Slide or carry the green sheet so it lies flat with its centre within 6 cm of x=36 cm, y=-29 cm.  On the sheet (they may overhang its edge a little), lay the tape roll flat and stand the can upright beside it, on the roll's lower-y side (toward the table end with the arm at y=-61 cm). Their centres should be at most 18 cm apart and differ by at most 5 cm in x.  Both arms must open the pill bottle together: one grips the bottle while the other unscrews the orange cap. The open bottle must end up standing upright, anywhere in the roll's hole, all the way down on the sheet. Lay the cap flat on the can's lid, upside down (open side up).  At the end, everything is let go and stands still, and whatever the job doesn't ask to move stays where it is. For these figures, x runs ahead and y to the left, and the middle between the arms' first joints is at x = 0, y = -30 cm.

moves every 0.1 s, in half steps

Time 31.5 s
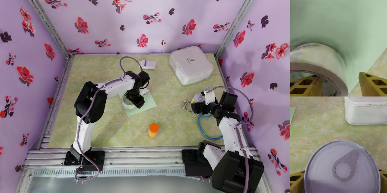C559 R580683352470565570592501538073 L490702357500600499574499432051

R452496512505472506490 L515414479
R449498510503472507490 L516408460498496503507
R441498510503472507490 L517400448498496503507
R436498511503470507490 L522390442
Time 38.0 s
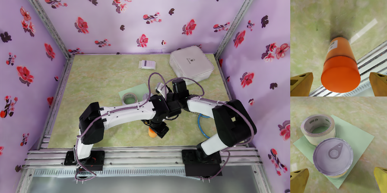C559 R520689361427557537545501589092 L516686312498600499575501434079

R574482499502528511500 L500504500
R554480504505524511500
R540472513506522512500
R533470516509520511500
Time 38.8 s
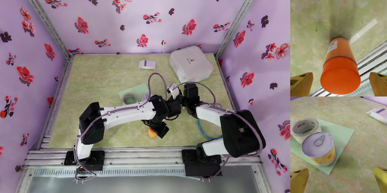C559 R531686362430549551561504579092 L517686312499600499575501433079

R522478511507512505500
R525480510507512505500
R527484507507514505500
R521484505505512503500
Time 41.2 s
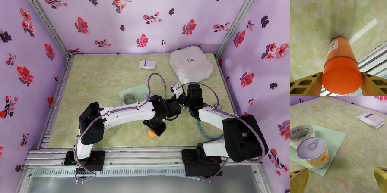C559 R535683364432545558566502575092 L516686312498600499575501433050

L503502500500500500460
L500488503
L499476504
L489452519
L480428532
L475428536
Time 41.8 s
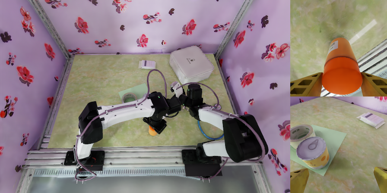C559 R535683364432545558566502575092 L516681315500600500575500433050

L460432543
L449436545
L445436547
R498500496502502501500 L442442554
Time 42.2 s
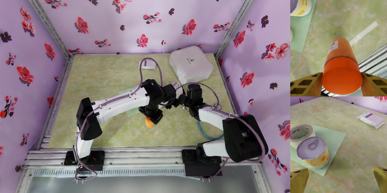C559 R535683364432545558566503575092 L511674324500600500576500435050

R495500494503506502500 L438450556500504500490
R494498491503510502500 L439458555
R490490490509518504500 L439464558
R483482490514522508500 L441470559503506500490
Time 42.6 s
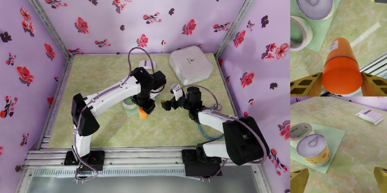C559 R535685361435545561570503571092 L502670335500600500576500435050

R481482489517528510500 L443474560504506498490
R486478492519534511500 L442474562504506498490
R488470496524538512500 L442474564504506498490
R490464500525540513500 L444476565504506498490
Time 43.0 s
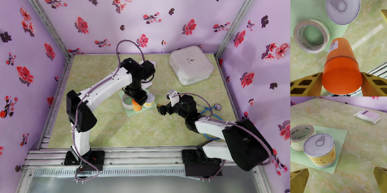C559 R531687356442541570577502563092 L492668346501600502576500436050

R487462501526544516495 L447480568504506498490
R484464498526548516495 L447488568501508498490
R487468498523546516500 L453496560499508502490
R476478495522548513500 L465516549495508504490
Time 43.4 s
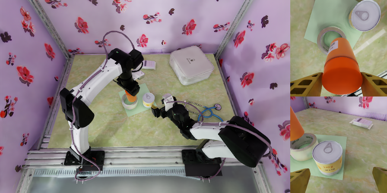C559 R524684352451532581586499552088 L483663357504600507576501435050

R465482495524550515500 L477538540490506507490
R457482491522546513500 L485548531486506510490
R450468498527546517493 L493544524487504508490
R442452503528546522493 L497532515489504505490
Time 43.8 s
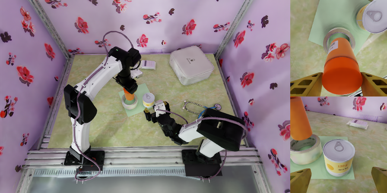C559 R515687348464526590592495539083 L481668361501600503575501434050

R433460494527544521500 L499526509492502504490
R461470497520536517500 L501522506492502504490
R462480498516534512500 L501520506492500504490
R453490496513532509500 L501520506493500503490
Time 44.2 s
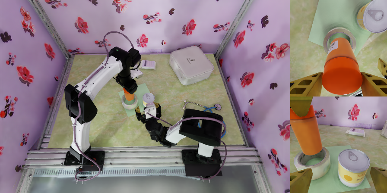C559 R505684347475515596597497526082 L481669362501600503574501433050

R429496493514530508500 L501520506493500503490
R445500488511520505500 L501518506493500503490
R456506496508518503494 L501518506493500503490
R464508502506516499494 L499516504493500503490
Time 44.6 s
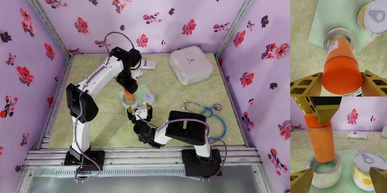C559 R495683346482509598598501518078 L481670362500600502574501433050

R452512502504514498500 L499510502
R455516498503510495500
R463520493501508491500 L500498497
R472524495501508488500 L501498496
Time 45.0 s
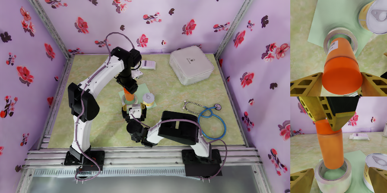C559 R488682347486506599599505514076 L481671363499600500574501433050

R476524495502506487500
R478526497500506486500
R479528495500504486500
R476524495499504487500
